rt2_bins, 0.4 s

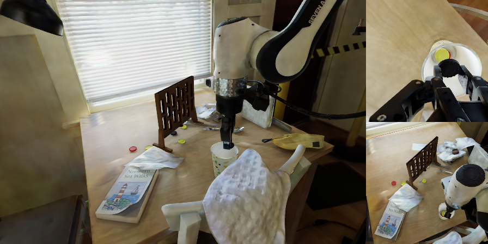R 459 272 135, 0 -2 -100, -43 90 -1, 29. Camera 169 731 501, 64 -60 -47, -71 -70 -6

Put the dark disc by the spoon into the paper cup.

0 129 128 108 128 128 128 255
